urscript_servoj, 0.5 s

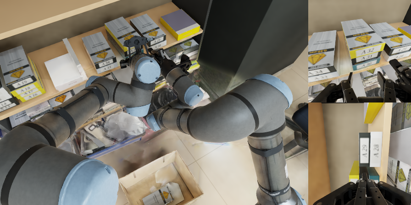R joints -56 -130 -104 54 90 90, 715 13 855, 83 56 0, 0 0 -100, 0. L joints -107 -105 -106 -12 115 -22, 658 83 859, 75 22 -62, 27 -96 0, 60. Camera 2 -1 1538, 54 0 -84, 0 -100 0
servoj([-0.9834, -2.2688, -1.8181, 0.9456, 1.5793, 1.5663]) # right
rq_move(255) # right
servoj([-1.8717, -1.8408, -1.8437, -0.2150, 2.0146, -0.3888]) # left
rq_move(80) # left

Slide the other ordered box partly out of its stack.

servoj([-0.9837, -2.3362, -1.6725, 0.8669, 1.5795, 1.5662]) # right
servoj([-1.8063, -1.8888, -1.7809, -0.2097, 1.9667, -0.3404]) # left
rq_move(79) # left
